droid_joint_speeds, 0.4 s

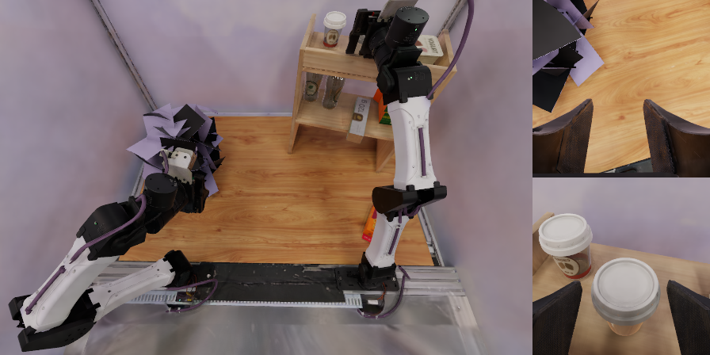R joints 9 115 151 -34 9 1, 537 -241 512, 100 1 1, 1 -100 0, 81. L joints -46 43 68 -60 -26 -18, 180 212 294, 83 -23 -52, -26 -97 1, 47. Camera -114 13 855, 51 2 -86, 2 -100 -1

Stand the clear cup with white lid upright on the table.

[0.00, -0.01, -0.03, 0.02, -0.01, 0.01, 0.41, 0.00, 0.00, 0.00, 0.00, 0.00, 0.00, 0.48]
